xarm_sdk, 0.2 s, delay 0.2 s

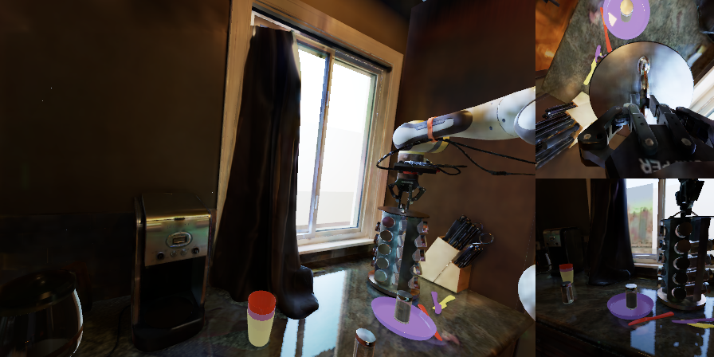R 533 -374 358, 0 1 -100, 84 54 0, 26. Camera 38 563 501, 87 -49 -8, -48 -87 9
arm.set_servo_cartesian([533.0, -374.4, 357.7, 180.0, -0.6, 122.8])
arm.set_gripper_position(250)

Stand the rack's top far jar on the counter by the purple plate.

arm.set_servo_cartesian([532.3, -363.7, 382.2, 179.9, 0.8, 122.5])
arm.set_gripper_position(534)
